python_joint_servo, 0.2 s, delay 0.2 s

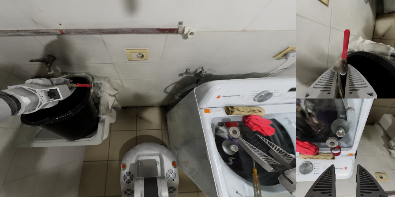R joints -102 -66 50 -127 -73 62 31, 513 -374 144, 75 12 -66, -11 99 6, 66. L joints 9 50 49 -81 26 28 -64, 774 380 127, 63 5 -77, -76 -13 -63, 28. Camera 532 23 560, 36 -2 -93, -3 -100 1
right.servo_j([-1.775, -1.156, 0.867, -2.219, -1.268, 1.079, 0.537])
right.gripper.move(0.066)
left.servo_j([0.166, 0.880, 0.859, -1.415, 0.449, 0.493, -1.122])
left.gripper.move(0.028)

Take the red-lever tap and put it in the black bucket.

right.servo_j([-1.790, -1.169, 0.865, -2.162, -1.318, 1.109, 0.477])
right.gripper.move(0.068)
left.servo_j([0.101, 0.870, 0.902, -1.231, 0.457, 0.373, -1.122])
left.gripper.move(0.000)
